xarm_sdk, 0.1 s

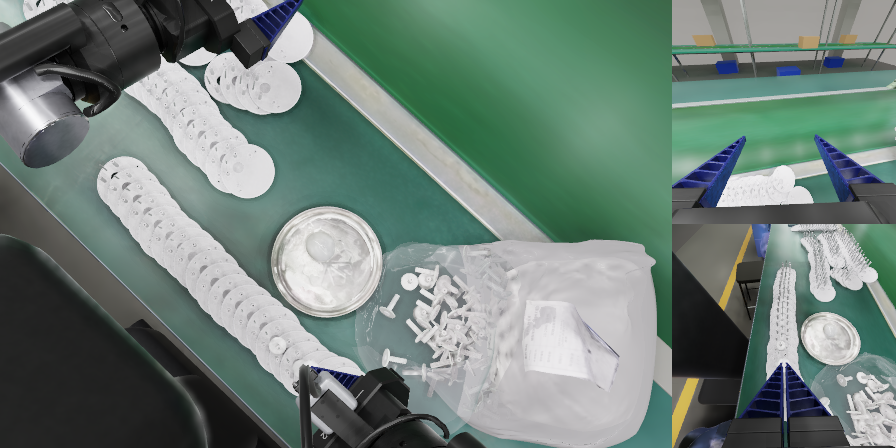R 170 -98 75, -2 75 -66, 100 3 1, 5. L 440 217 217, 95 -14 -28, -15 -99 0, 103. Camera 203 -99 1002, 11 10 -99, 68 -73 0
right.set_servo_cartesian([169.5, -97.5, 74.8, 178.9, -48.3, 92.6])
right.set_gripper_position(43)
left.set_servo_cartesian([439.7, 216.9, 217.0, 179.4, -73.8, -7.9])
left.set_gripper_position(850)

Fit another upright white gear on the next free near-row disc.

right.set_servo_cartesian([166.0, -89.5, 74.9, 179.1, -48.7, 92.7])
right.set_gripper_position(0)
